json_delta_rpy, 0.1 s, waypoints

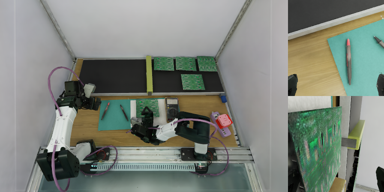R 231 -9 63, 94 4 -34, 34 3 94, 88. L 265 305 171, 53 -15 -83, -27 -96 0, 88. Camera -164 7 950, 51 0 -86, 0 -100 0

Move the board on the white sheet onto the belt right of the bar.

{"right": {"position": {"x": -1.0, "y": 0.6, "z": -0.4}, "rotation": {"roll": 0.3, "pitch": -0.3, "yaw": 0.1}, "grip": 0.52}, "left": {"position": {"x": 0.1, "y": 0.3, "z": 0.0}, "rotation": {"roll": -0.1, "pitch": -0.2, "yaw": 0.0}, "grip": 1.00}}
